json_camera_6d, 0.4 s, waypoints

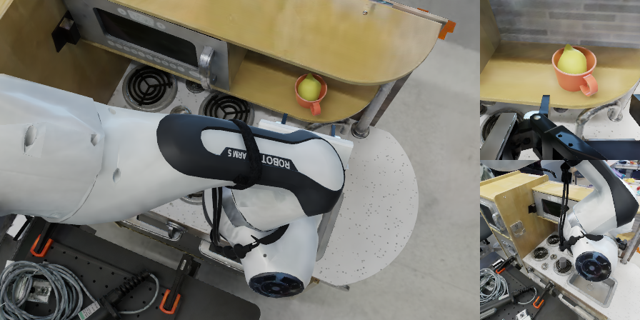R 119 -64 855, 22 -66 72, 97 24 -8, 81. Camera 1081, 0 -34 -94
{"arm": {"position": [0.119, -0.064, 0.855], "rotation": [0.121, -0.717, -0.687, 0.968, 0.238, -0.078], "gripper": 0.081}}

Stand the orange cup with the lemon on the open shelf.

{"arm": {"position": [0.100, -0.041, 0.825], "rotation": [0.109, -0.713, -0.693, 0.970, 0.230, -0.083], "gripper": 0.080}}
